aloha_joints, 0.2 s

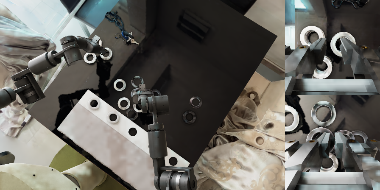R joints -24 103 38 -38 40 74 3, 559 -5 45, 26 21 -94, 62 -79 -1, 10. L joints -131 -89 125 -77 -11 94 -36, 625 314 63, 36 1 -93, 2 -100 0, 28. Camera 365 -145 1202, 16 11 -98, 58 -82 0
[-2.289, -1.562, 2.188, -1.352, -0.200, 1.646, -0.622, 0.37, -0.425, 1.803, 0.665, -0.664, 0.707, 1.300, 0.047, 0.12]

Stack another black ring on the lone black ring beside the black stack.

[-2.295, -1.561, 2.183, -1.357, -0.206, 1.654, -0.621, 0.39, -0.421, 1.802, 0.666, -0.669, 0.708, 1.307, 0.055, 0.09]
